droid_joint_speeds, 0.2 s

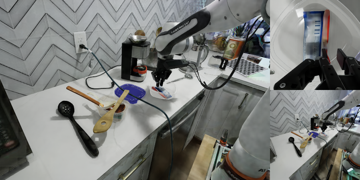R joints -16 -1 -9 -130 2 130 -2, 471 -222 66, 1 1 -100, 43 90 1, 25. Camera 162 513 496, 47 -71 -52, -81 -58 7

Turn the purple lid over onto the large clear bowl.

[0.06, 0.02, 0.11, 0.25, 0.00, -0.21, 0.82, 0.25]
